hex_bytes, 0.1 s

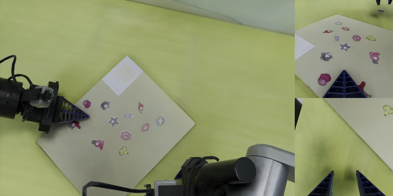R 72 766 3, -41 91 -2, -5 0 100, 39. L -149 797 174, 92 38 -13, -14 0 -99, 0. Camera 823, 0 96 27, 100 0 0

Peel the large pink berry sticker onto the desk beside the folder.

8758468217C181385EA09800800800800800800FFF
